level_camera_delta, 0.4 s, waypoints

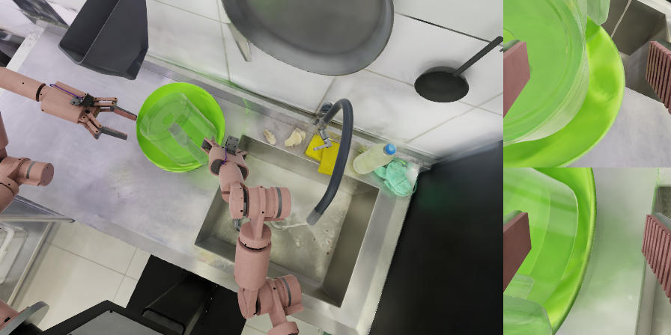R -81 752 230, -17 80 57, 90 36 -23, 57. L -329 704 263, 88 39 -28, -14 -35 -93, 60. Camera 1175, 0 98 21, 100 0 0

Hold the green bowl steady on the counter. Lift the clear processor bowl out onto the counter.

R500508505500500500468 L509504498500500500472
